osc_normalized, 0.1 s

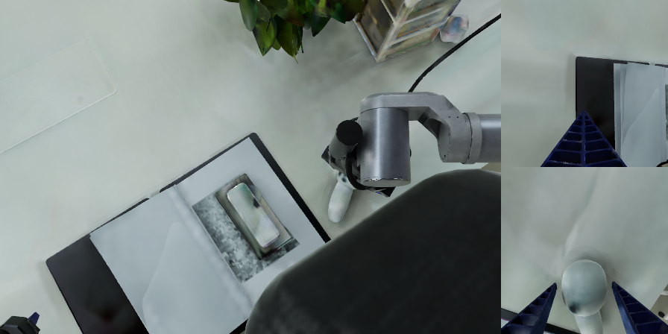R 238 -268 31, 7 -16 -98, -91 -41 0, 75. L 320 346 111, 43 -29 -86, 3 -94 34, 0. Camera 151 29 896, 24 -15 -96, -54 -84 0

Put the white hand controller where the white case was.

[-0.003, -0.001, 0.040, 0.000, 0.000, 0.000, -0.47, 0.000, 0.000, 0.000, 0.000, 0.000, 0.000, 1.00]
